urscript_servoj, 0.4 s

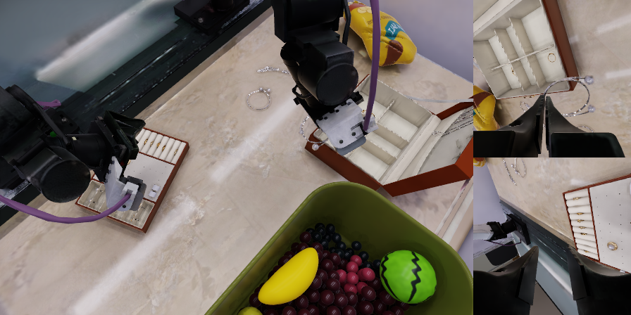R joints 5 73 40 -35 -46 23, 211 -154 125, 20 74 -64, -5 -64 -76, 39. L joints -32 128 117 -55 -26 3, 461 114 128, 52 20 -83, -36 -83 -43, 3. Camera 543 -255 622, -30 34 -89, 75 66 0
servoj([0.0829, 1.2746, 0.7064, -0.6075, -0.8036, 0.3928]) # right
rq_move(142) # right
servoj([-0.5612, 2.2330, 2.0336, -0.9637, -0.4601, 0.0529]) # left
rq_move(247) # left

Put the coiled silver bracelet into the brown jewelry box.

rq_move(139) # right
servoj([-0.5142, 2.2741, 2.0553, -0.9368, -0.5844, 0.1028]) # left
rq_move(255) # left
